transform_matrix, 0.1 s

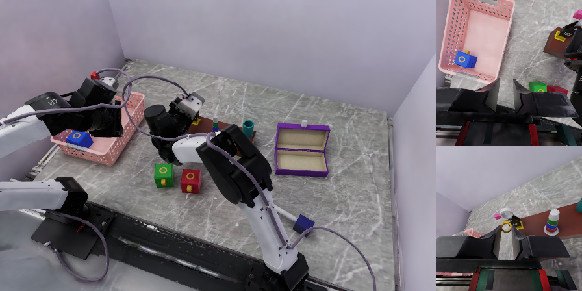R 387 117 140, 99 -2 -12, -7 -90 -43, 25. L 223 271 166, 68 19 -70, 28 -96 1, 33. Camera -211 -204 799, 59 21 -78, 33 -95 -1
right matrix: 0.099 -0.071 0.993 0.387 -0.432 -0.901 -0.021 0.117 0.896 -0.427 -0.120 0.140; gripper: 0.025
left matrix: 0.675 0.280 0.683 0.223 0.202 -0.960 0.193 0.271 0.710 0.007 -0.704 0.166; gripper: 0.033

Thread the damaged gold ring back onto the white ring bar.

right matrix: 0.128 -0.075 0.989 0.357 -0.395 -0.919 -0.018 0.110 0.910 -0.388 -0.147 0.150; gripper: 0.000
left matrix: 0.675 0.280 0.683 0.223 0.202 -0.960 0.194 0.271 0.710 0.007 -0.705 0.166; gripper: 0.034
